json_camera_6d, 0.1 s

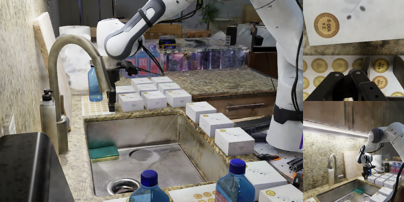R -159 26 1314, 0 95 32, 22 31 -93, 28. Camera 459, 0 -95 -32
{"arm": {"position": [-0.159, 0.026, 1.314], "rotation": [0.977, -0.072, 0.203, 0.215, 0.311, -0.926], "gripper": 0.028}}

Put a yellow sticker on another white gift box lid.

{"arm": {"position": [-0.160, 0.022, 1.312], "rotation": [0.976, -0.073, 0.204, 0.216, 0.310, -0.926], "gripper": 0.009}}
